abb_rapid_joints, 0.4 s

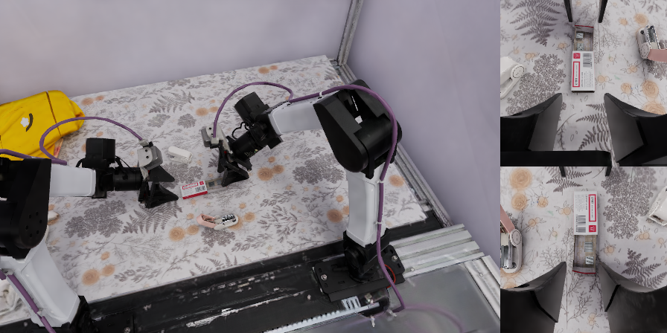R joints 23 109 64 -21 -50 -58, 315 -51 49, -6 81 -59, 100 5 -3, 44. L joints -15 107 48 7 63 46, 314 82 47, 4 -92 -38, -100 -5 2, 56. Camera -194 5 795, 56 -15 -81, -25 -97 0
T_ROB_R: MoveAbsJ [22.7,109.4,64.1,-21.4,-50.2,-57.9], vmax, fine, tool0;
T_ROB_R: g_MoveTo 44.3;
T_ROB_L: MoveAbsJ [-15.2,106.6,47.6,6.7,63.1,46.4], vmax, fine, tool0;
T_ROB_L: g_MoveTo 55.7;

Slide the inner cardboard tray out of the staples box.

T_ROB_R: MoveAbsJ [32.4,113.3,80.8,-40.0,-30.9,-56.3], vmax, fine, tool0;
T_ROB_R: g_MoveTo 34.7;
T_ROB_L: MoveAbsJ [-10.7,93.7,48.6,-3.3,68.4,43.3], vmax, fine, tool0;
T_ROB_L: g_MoveTo 55.9;
